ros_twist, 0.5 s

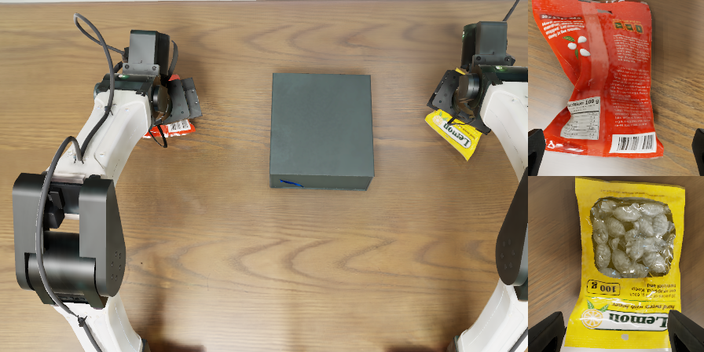R 460 -307 91, 35 -20 -91, -52 -85 -1, 63. L 460 229 88, 39 6 -92, 27 -96 5, 90. Camera 37 30 917, 33 2 -94, 0 -100 -2

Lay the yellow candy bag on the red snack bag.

right_twist: {linear: {x: 0.000, y: 0.001, z: -0.002}, angular: {x: 0.00, y: -0.01, z: 0.01}}
right_gripper: {position: 0.064}
left_twist: {linear: {x: 0.000, y: -0.001, z: -0.002}, angular: {x: 0.00, y: 0.01, z: -0.01}}
left_gripper: {position: 0.090}
